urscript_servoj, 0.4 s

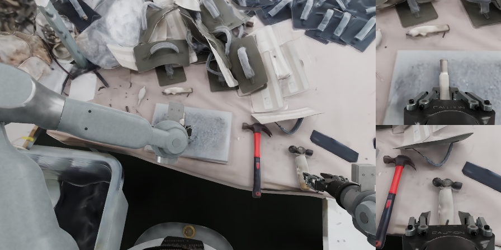R joints -72 -52 -6 132 124 8 0, 352 -376 98, 50 5 -87, 10 -99 0, 56. L joints 131 62 -82 -116 -151 -11 -58, 481 70 47, 50 -1 -86, -1 -100 0, 19. Camera 119 -5 870, 41 6 -91, 14 -99 0
servoj([-1.2595, -0.9132, -0.0968, 2.3079, 2.1674, 0.1316, 0.0065]) # right
rq_move(113) # right
servoj([2.2924, 1.0902, -1.4226, -2.0235, -2.6435, -0.1958, -1.0061]) # left
rq_move(207) # left

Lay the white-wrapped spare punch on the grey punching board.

rq_move(112) # right
servoj([2.3539, 1.0729, -1.4483, -2.0073, -2.5927, -0.1889, -1.0259]) # left
rq_move(160) # left
